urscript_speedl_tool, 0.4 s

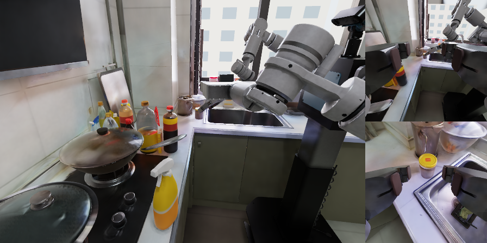R 172 454 1341, -49 65 58, 76 0 65, 101. L 140 147 736, -1 14 99, 100 1 1, 100. Camera 767, 0 38 92, 100 0 0

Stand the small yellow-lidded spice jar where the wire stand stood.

speedl(in_tool([-0.001, 0.001, 0.059, 0.00, 0.00, 0.00]), a=5) # right
rq_move(1) # right
speedl(in_tool([0.000, 0.000, 0.000, 0.00, 0.00, 0.00]), a=5) # left
rq_move(1) # left
